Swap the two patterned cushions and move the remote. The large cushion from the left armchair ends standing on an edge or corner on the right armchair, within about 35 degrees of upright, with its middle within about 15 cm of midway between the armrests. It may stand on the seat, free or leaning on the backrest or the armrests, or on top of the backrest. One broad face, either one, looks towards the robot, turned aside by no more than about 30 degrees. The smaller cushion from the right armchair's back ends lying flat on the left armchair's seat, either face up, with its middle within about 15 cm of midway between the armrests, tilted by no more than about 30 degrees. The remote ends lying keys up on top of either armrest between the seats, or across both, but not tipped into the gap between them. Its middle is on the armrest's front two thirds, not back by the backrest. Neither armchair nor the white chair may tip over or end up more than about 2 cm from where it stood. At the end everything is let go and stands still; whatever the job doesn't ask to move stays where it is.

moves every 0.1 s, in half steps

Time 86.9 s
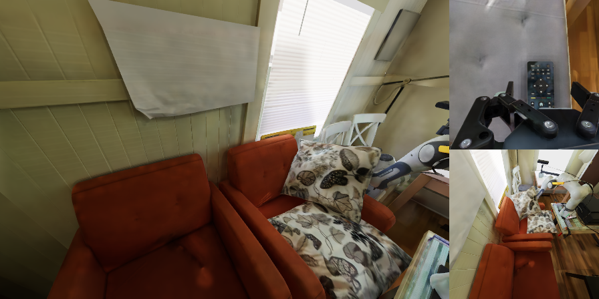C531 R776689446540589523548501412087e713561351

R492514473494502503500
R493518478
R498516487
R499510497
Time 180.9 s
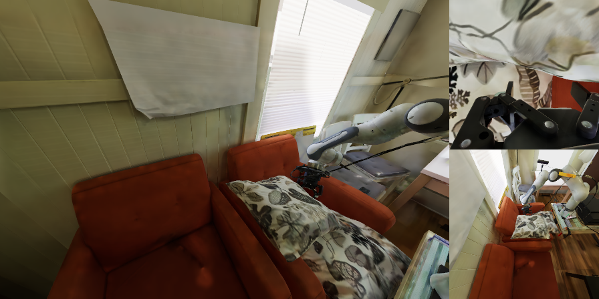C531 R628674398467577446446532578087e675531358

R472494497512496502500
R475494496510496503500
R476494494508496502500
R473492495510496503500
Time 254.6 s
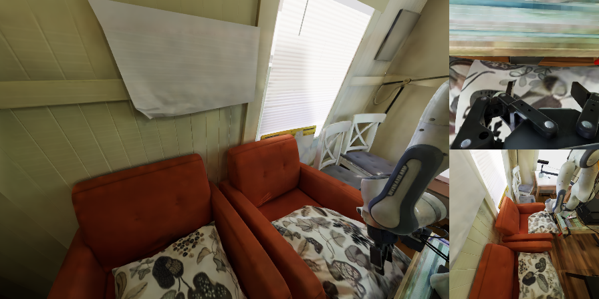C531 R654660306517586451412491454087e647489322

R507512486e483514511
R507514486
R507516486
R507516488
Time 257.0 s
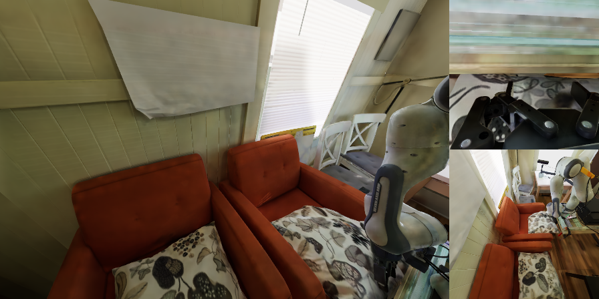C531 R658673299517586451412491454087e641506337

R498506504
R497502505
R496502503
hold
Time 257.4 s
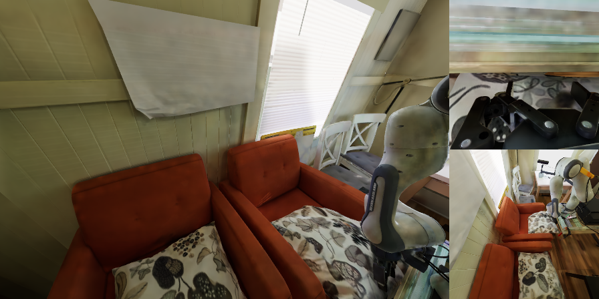C531 R658673299516586452412491454087e641507337

hold
hold
hold
hold
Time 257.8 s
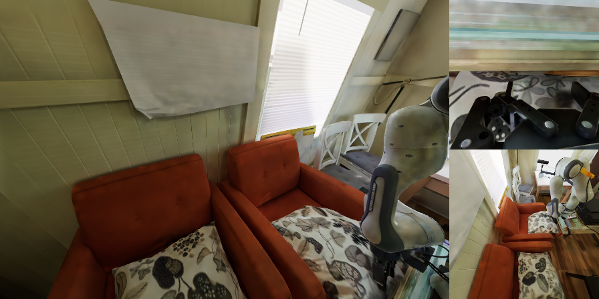C531 R658673299516586452412491454087e641507337

hold
hold
hold
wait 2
R499504506
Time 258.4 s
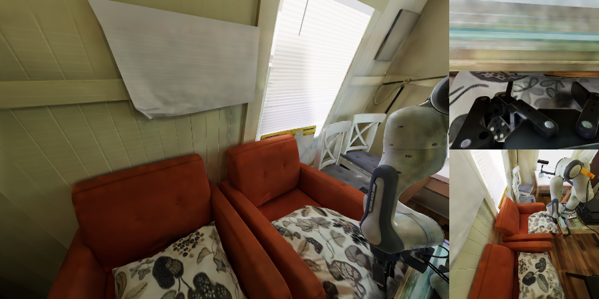C531 R657673299517586452412491453087e640507337

R496510512
R494514515
R493518517499498497500
R493520517e476518499
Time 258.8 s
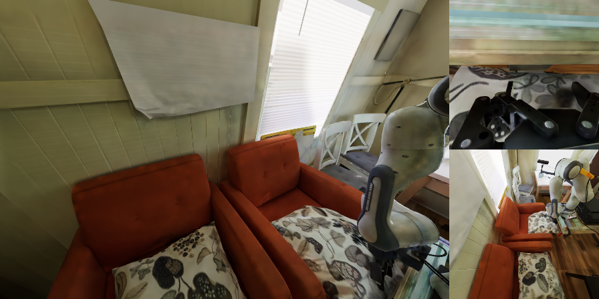C531 R657675300517585451412491454087e639508337

R491522522
R486524531
R481524535506500501500
R481522535506500501500
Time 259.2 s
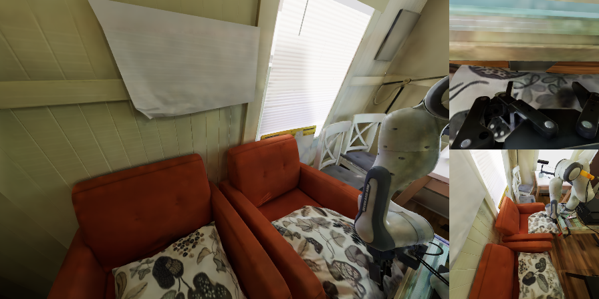C531 R657675300518584450412491453087e637509336

R478522543508500502500
R474522550510500503500
R474522550510500503500
R470522557512500504500
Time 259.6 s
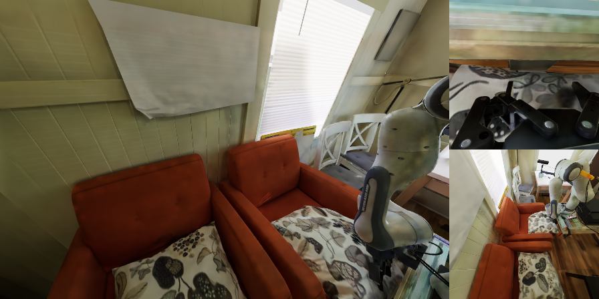C531 R657675300518584449412491453087e637509336

R467524564513500505500
R467524564513500505500
R463524571515500506500
R459524578515500506500
R500500500500500500500
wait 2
R500500504
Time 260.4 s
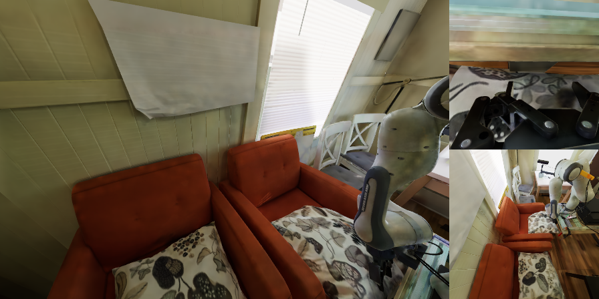C531 R657675300519584449412491454087e637509336

R499502506
R499502506
R494500511
R491498518504500502500
R487496525506500501500
R483494532508500502500
R480494537508500502500
R475492543510500503500
R472490549512500504500
R469490556512500504500
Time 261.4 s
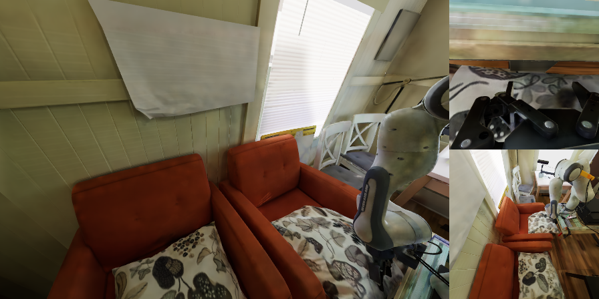C531 R657675300519584449412491453087e636509336

R464490560514502503500
R460490567516502504500
R458490571518502505500
R454492575518502505500e493470467
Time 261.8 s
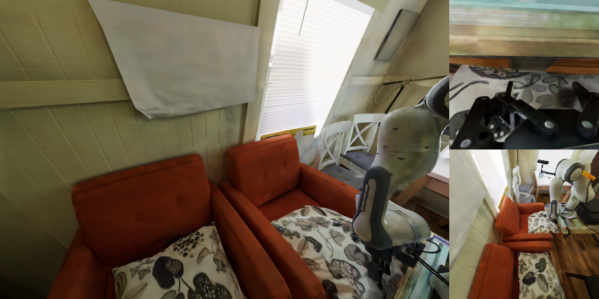C531 R657675301520584449412493453087e635508334

R453492577518502505500e493470467
R452494579518500505500
R456492572517500507500
R458490566515502506500
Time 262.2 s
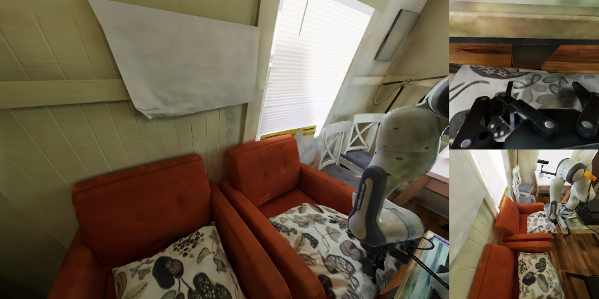C531 R655675305520585452412494453087e632507332

R459490565515502506500
R459490565515502506500
R461490561515502506500
R461492557515502506500
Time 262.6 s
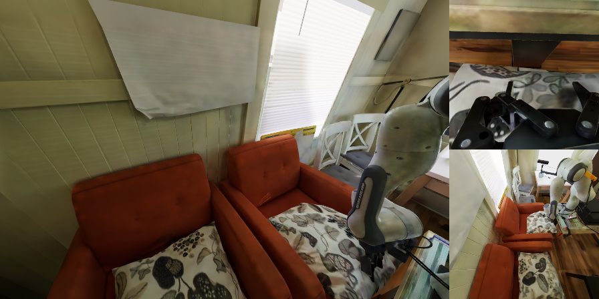C531 R655675307520586453412495452087e632507331

R462492555513502505500
R463492553513502505500
R463492553513502505500
R464492551512504507500
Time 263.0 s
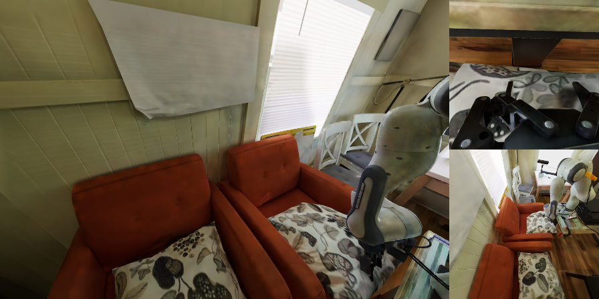C531 R654675307521586454412495452087e632506331

R464490551512504507500
R465490549512504507500
R465490549512504507500
R466490548512502507500
R466490548511502506500
R466490548511502506500
R460488558512502507500
R454486571512502507500
R448484581514502507500
R443484592514502507500
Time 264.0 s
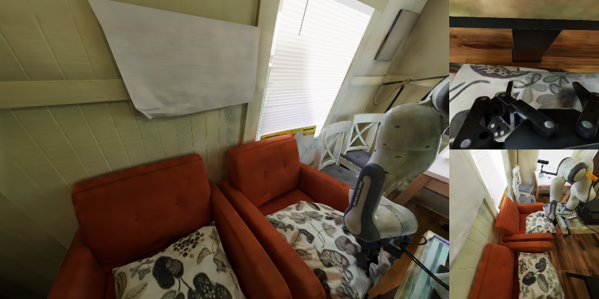C531 R652675311520587454412495453087e632506330

R443484587514502507500
R446484587514502507500
R449484584515502506500
R452486583513500505500
